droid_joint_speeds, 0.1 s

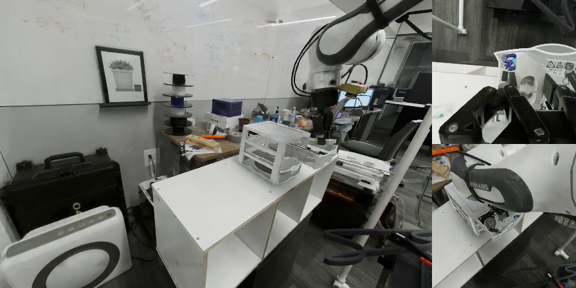R joints 30 7 -39 -122 -3 113 -14, 474 -93 177, -27 -5 -96, -10 100 -2, 35. Camera 274 548 363, 71 -59 -38, -61 -79 8

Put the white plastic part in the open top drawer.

[0.01, -0.06, 0.00, -0.13, 0.01, 0.27, 0.04, 0.99]
